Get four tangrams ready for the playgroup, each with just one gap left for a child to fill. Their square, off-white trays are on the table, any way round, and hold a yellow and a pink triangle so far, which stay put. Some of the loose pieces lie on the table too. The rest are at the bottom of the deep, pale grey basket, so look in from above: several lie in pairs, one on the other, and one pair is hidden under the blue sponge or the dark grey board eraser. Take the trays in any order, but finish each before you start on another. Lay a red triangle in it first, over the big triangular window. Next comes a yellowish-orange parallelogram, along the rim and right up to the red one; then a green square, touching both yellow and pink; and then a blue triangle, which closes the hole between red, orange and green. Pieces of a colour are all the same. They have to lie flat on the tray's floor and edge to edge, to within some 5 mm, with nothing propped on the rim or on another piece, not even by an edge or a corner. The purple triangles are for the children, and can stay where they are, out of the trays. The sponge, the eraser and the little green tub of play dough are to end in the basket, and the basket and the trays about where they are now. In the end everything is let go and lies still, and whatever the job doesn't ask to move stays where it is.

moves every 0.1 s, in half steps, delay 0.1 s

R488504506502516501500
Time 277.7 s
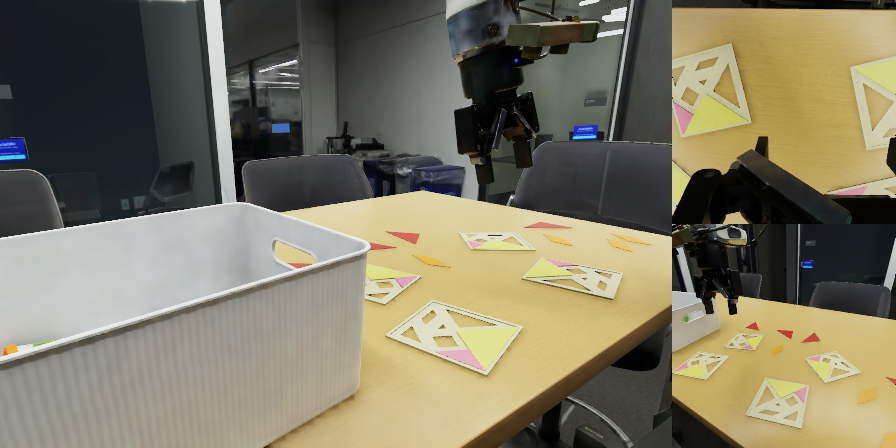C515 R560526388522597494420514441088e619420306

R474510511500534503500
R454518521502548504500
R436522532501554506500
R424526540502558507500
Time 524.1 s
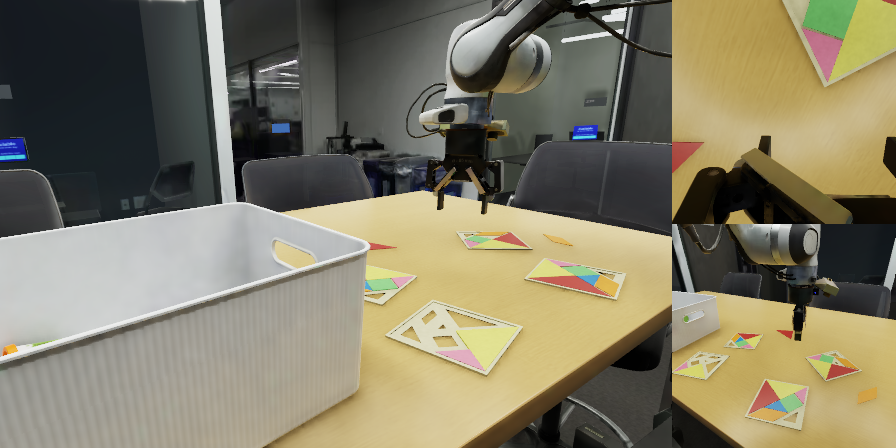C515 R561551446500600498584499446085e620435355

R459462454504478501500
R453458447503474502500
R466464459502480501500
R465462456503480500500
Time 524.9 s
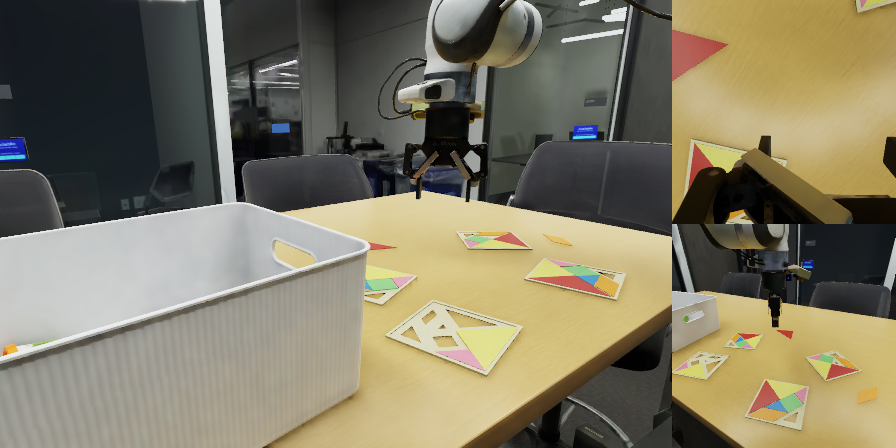C515 R548543431499600499594500465085e616429344

R462454454501478498500
R455450446500474500500
R465458461503480500500
R464456458503480500500
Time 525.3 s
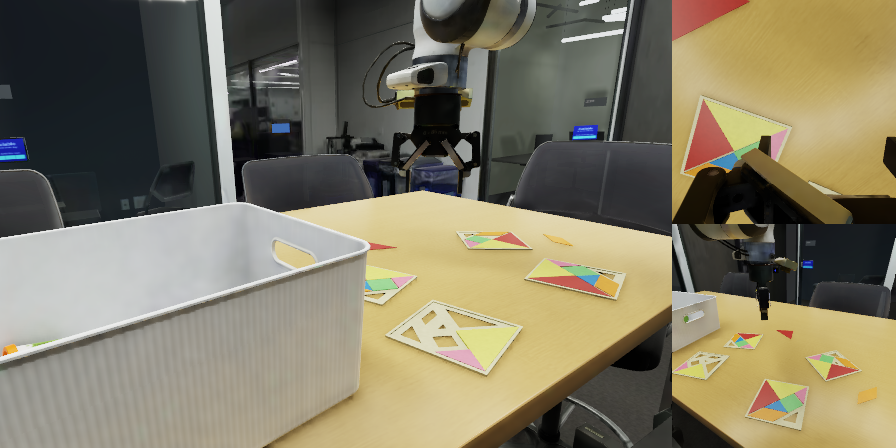C515 R541537422500600499597500477085e613426337

R459454454503478500500
R451448445502474501500
R460456460503480500500
R458454456503478500500
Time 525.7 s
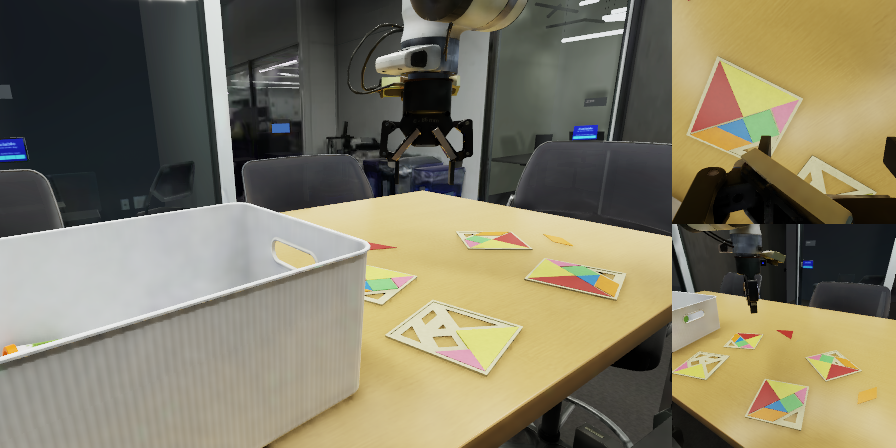C515 R535532415499600499599500487085e610424331

R453452452503476500500
R445448443502474501500
R456454459502480501500
R453452457503478500500
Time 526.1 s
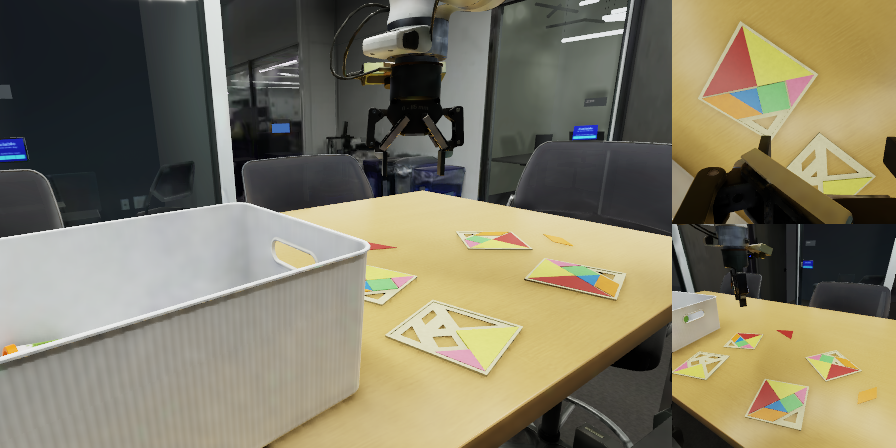C515 R529527407500600499600500499085e608423325

R449448454502476501500
R438444446500474500500
R449448459500480503500
R444446458500478503500
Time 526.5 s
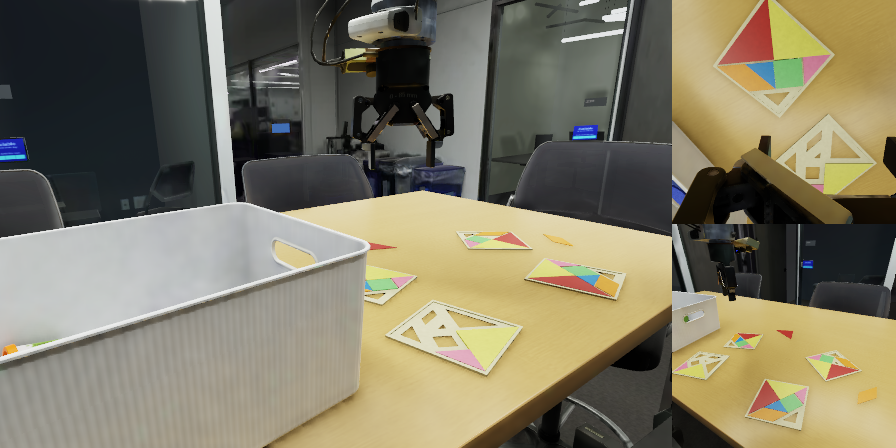C515 R523523399501600500600499510085e606423319

R442444454500476503500
R434440445499474502500
R443448456498480503500
R439448454499478504500
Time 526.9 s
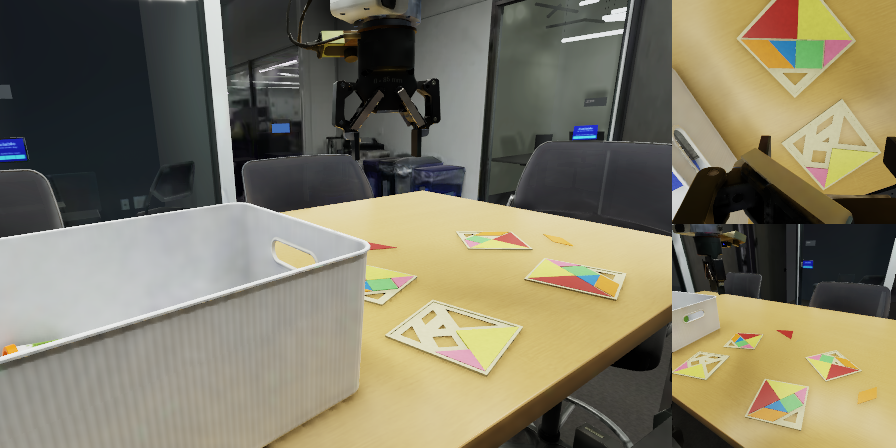C515 R517519392502600500598498519085e605423316

R438448453499476504500
R430446444498472503500
R443452456498478503500
R439454454498478503500
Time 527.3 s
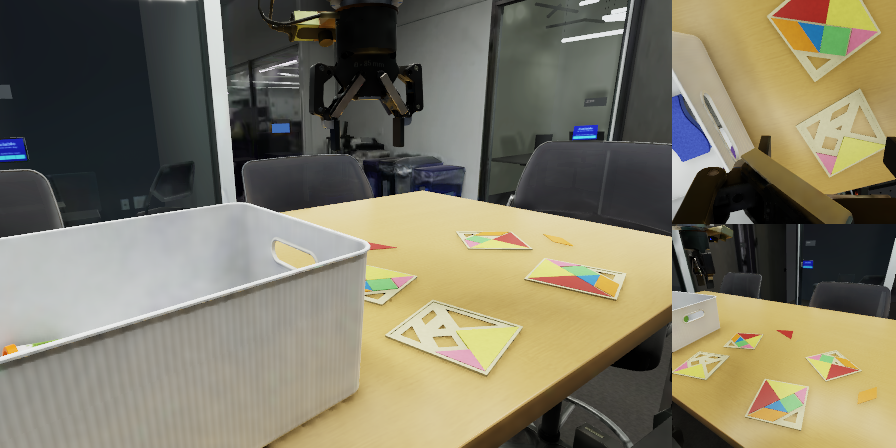C515 R509514382502600500595498532085e604423314

R436456452498476503500
R430456444498472503500
R439462458498478503500
R436468459498478503500
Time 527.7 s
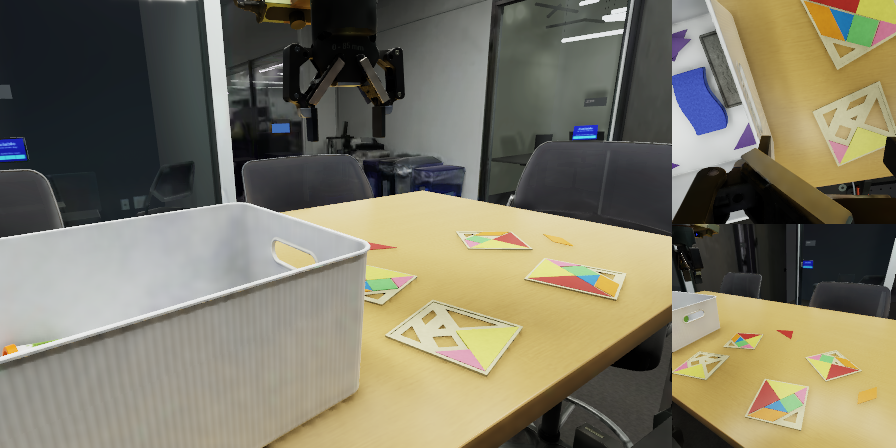C515 R502511373501600501591498542085e603423313

R433472456498476503500
R423476446495472504500
R433478459495480504500
R431486458495480504500
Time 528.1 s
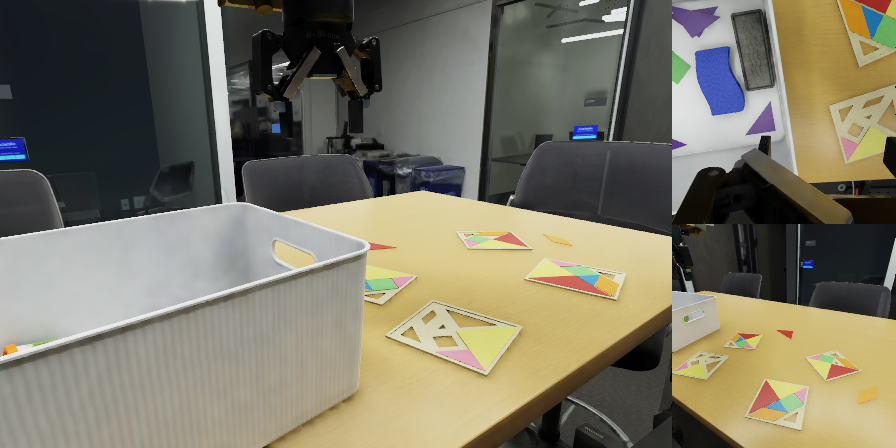C515 R495510365502600502585497553085e603423316

R428496456495480504500
R421504445495478504500
R431502458493486502500
R432516461492494504500
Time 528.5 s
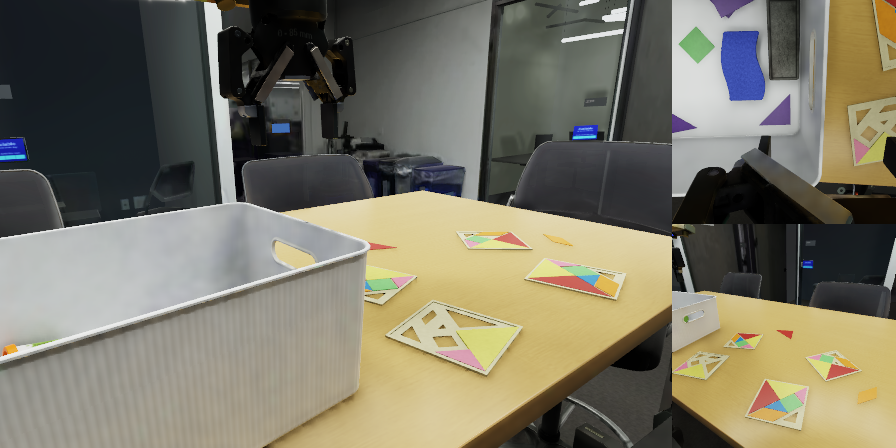C515 R489511357502600503577497564085e601424322

R434530465492500504500e464532578
R429544461494504505500
R437534474496504505500
R439546478496504505500
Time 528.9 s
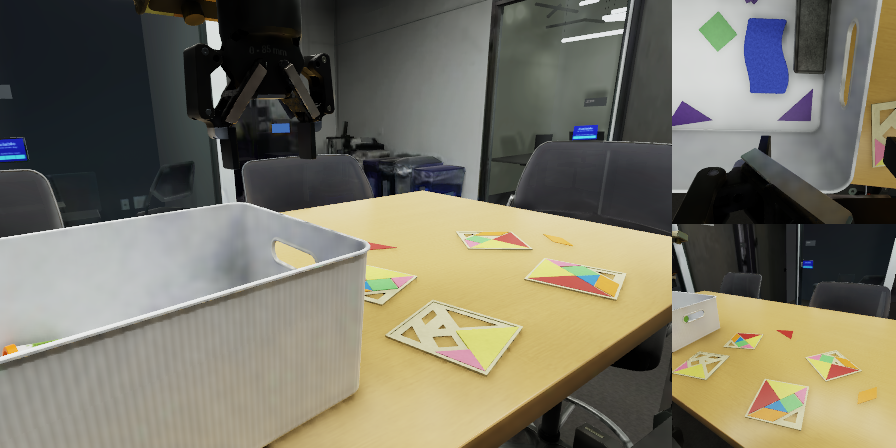C515 R483517349502600501575498566085e598427329

R441558485498506506500
R438572486498506506500
R447560490498506506500
R452572491496506505500
